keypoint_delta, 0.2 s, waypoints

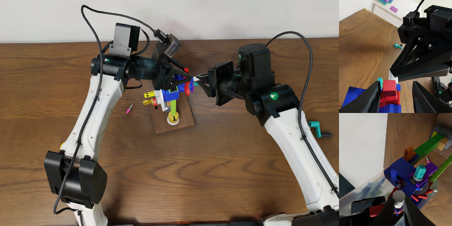R 89 634 358, -62 60 51, 17 73 -66, 11. L 46 616 363, 94 34 6, 21 -44 -87, 35. Camera 932, 0 93 38, 100 0 0

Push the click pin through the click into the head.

R499501499504509493500493507 L488494499500498497498501505
